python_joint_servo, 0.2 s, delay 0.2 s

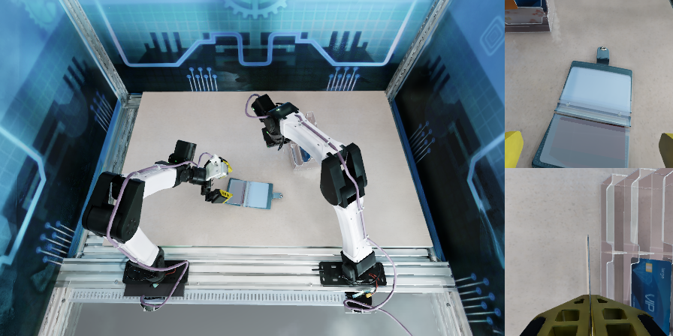R joints 33 125 111 -61 22 18, 438 -94 116, 39 -17 -90, 15 -96 25, 0. L joints -16 94 44 -9 55 53, 279 86 90, 5 -86 -51, -100 -7 1, 93. Camera -159 -6 953, 50 1 -87, 1 -100 -1
right.servo_j([0.576, 2.187, 1.939, -1.064, 0.377, 0.323])
right.gripper.move(0.000)
left.servo_j([-0.276, 1.640, 0.768, -0.164, 0.958, 0.931])
left.gripper.move(0.093)

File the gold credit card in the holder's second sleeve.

right.servo_j([0.539, 1.850, 1.494, -0.719, -0.006, 0.466])
left.gripper.move(0.094)
